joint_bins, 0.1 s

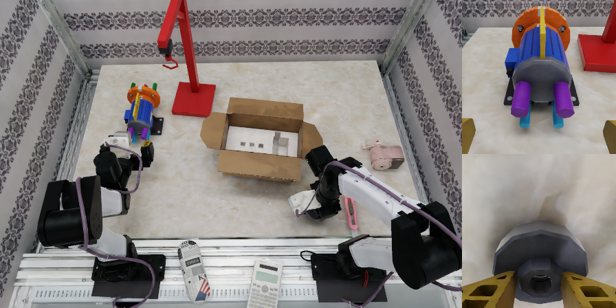R joints 21 73 36 -52 0 -84, 167 -241 33, 2 0 -100, 96 26 2, 32. L joints 11 87 12 58 10 2, 358 330 93, 96 -2 -29, -2 -100 0, 92. Camera -169 3 956, 49 2 -87, 0 -100 -2

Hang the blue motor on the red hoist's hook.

128 122 133 116 128 127 0 127 141 131 141 127 127 255
